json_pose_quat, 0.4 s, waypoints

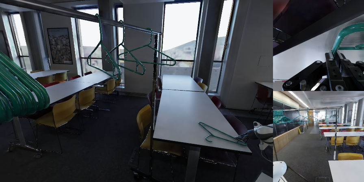R 396 -544 22, 72 -1 -70, 1 100 -1, 9. Camera 52 707 749, 79 -53 -30, -55 -83 1
{"arm": {"position": [0.396, -0.544, 0.022], "rotation": [0.389, 0.000, 0.921, -0.007], "gripper": 0.009}}

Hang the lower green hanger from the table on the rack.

{"arm": {"position": [0.424, -0.427, 0.121], "rotation": [0.369, 0.000, 0.921, 0.121], "gripper": 0.000}}
